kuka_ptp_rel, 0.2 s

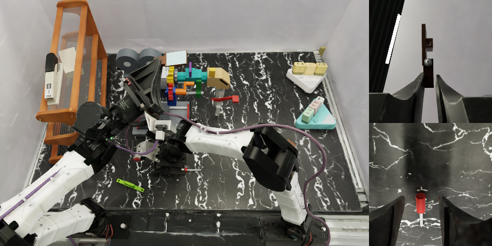R joints 61 117 87 -44 -8 -30, 195 65 30, 1 30 -95, 100 4 2, 47. L joints -34 56 46 34 20 88, 275 81 438, 52 -78 36, 28 -24 -93, 13. Camera -172 -4 921, 52 4 -85, 2 -100 -4

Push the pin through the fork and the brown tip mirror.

R: GRIP(47.6)
L: GRIP(0.0)
